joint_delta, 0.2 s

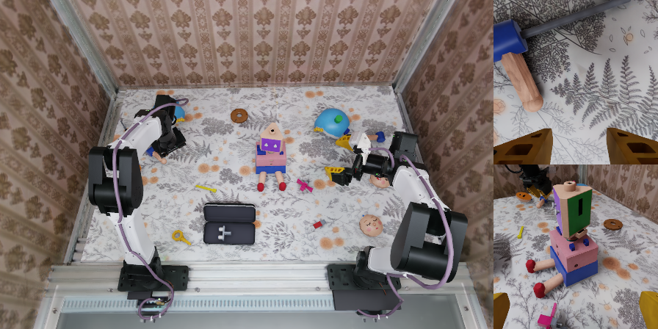R joints -17 78 43 -21 -71 -55, 307 -228 184, 43 86 -28, 89 -45 1, 92. L joints -6 110 81 -46 -6 -37, 413 286 71, 24 8 -97, 54 -84 7, 36. Camera -154 6 958, 49 2 -87, 0 -100 -3

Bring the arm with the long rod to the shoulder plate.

R500500500500500500499 L507517524467411411499
